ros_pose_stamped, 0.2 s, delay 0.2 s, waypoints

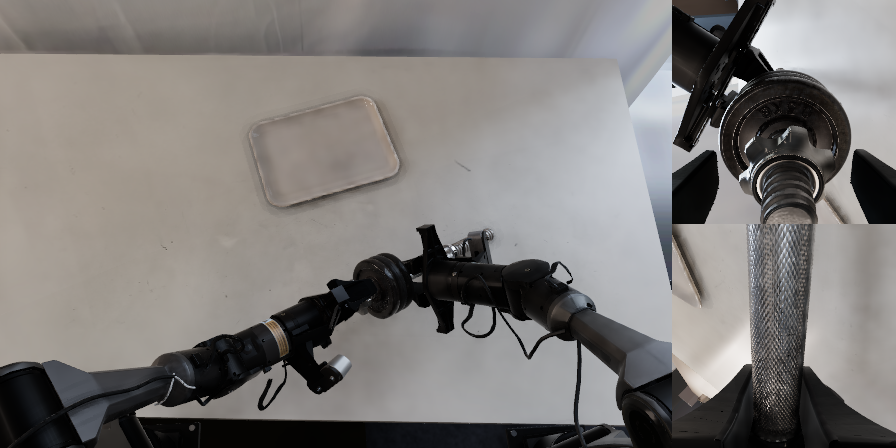R 265 -73 104, 30 65 -69, -80 -22 -56, 24. L 211 3 148, 50 -76 -42, -15 40 -90, 77. Camera -14 21 930, 41 1 -91, 1 -100 -1
right_pose: {position: {x: 0.2648, y: -0.0726, z: 0.1040}, orientation: {x: -0.780, y: 0.488, z: 0.050, w: 0.388}}
right_gripper: {position: 0.0245}
left_pose: {position: {x: 0.2109, y: 0.0033, z: 0.1481}, orientation: {x: -0.202, y: 0.818, z: -0.507, w: 0.180}}
left_gripper: {position: 0.0773}

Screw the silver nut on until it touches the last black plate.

right_pose: {position: {x: 0.2690, y: -0.0717, z: 0.1106}, orientation: {x: -0.772, y: 0.493, z: 0.047, w: 0.399}}
right_gripper: {position: 0.0000}
left_pose: {position: {x: 0.2122, y: 0.0048, z: 0.1470}, orientation: {x: -0.377, y: 0.752, z: -0.538, w: 0.060}}
left_gripper: {position: 0.0792}
